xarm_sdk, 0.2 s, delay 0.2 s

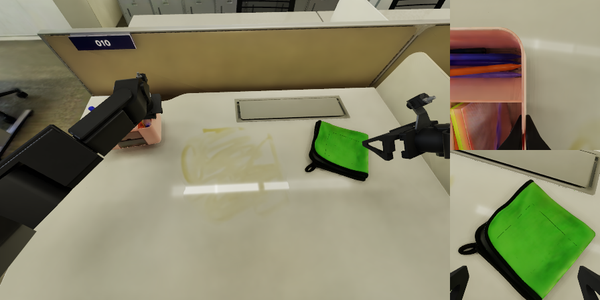R 487 -416 177, 57 22 -79, 37 -93 0, 99. L 629 285 106, 31 7 -95, 18 -98 -1, 2. Base. Camera 217 24 581, 50 0 -87, 0 -100 0
right.set_servo_cartesian([487.2, -416.1, 176.5, 179.9, -37.8, 21.7])
right.set_gripper_position(840)
left.set_servo_cartesian([628.9, 284.6, 105.6, -179.3, -18.2, 10.3])
left.set_gripper_position(16)
base.move(0.0, 0.0, 0.0)

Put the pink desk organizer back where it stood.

right.set_servo_cartesian([487.4, -416.2, 176.2, 179.8, -37.8, 21.7])
right.set_gripper_position(850)
left.set_servo_cartesian([662.6, 216.2, 106.5, -179.0, -18.4, 10.8])
left.set_gripper_position(0)
